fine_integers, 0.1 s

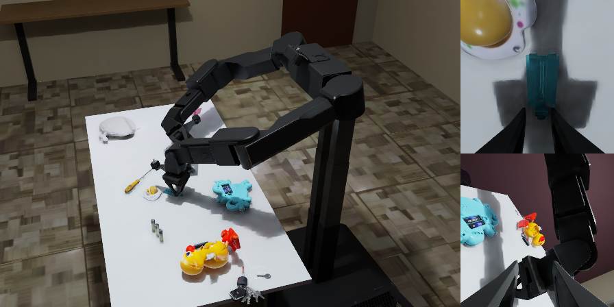R 473 -64 144, -15 99 3, 55 6 83, 37. L 545 31 21, 1 0 -100, -71 -71 -1, 27. Camera 857 1492 1202, -27 -78 -56, -94 33 0
47319,-6389,14393,-4164,-18414,-18155,3699,54487,3058,2149,-29000,12003,-207,2658

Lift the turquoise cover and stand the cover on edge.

47300,-6389,14387,-4168,-18416,-18156,3824,53920,3254,1111,-28951,12137,-61,2800
